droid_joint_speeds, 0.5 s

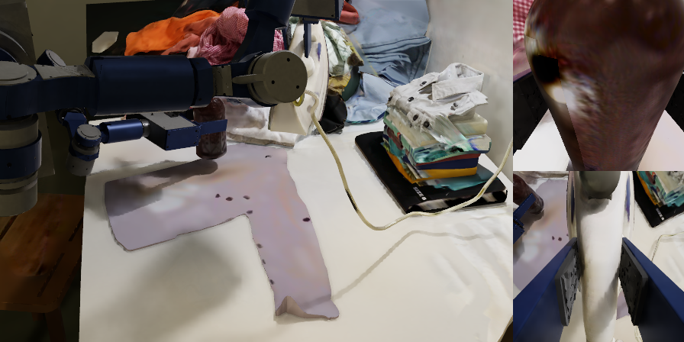R joints -9 91 65 -65 44 114 -8, 531 -89 393, 28 31 -91, 73 -68 -1, 26. L joints 44 76 13 -94 30 101 -110, 493 222 123, 95 23 -21, 23 -97 0, 70. Camera -62 -1105 842, 39 77 -51, 89 -45 0

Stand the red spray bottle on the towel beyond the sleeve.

[0.00, 0.00, 0.00, 0.00, 0.00, 0.00, 0.00, 1.00, -0.11, 0.17, -0.07, 0.55, 0.11, -0.72, -0.11, 0.31]
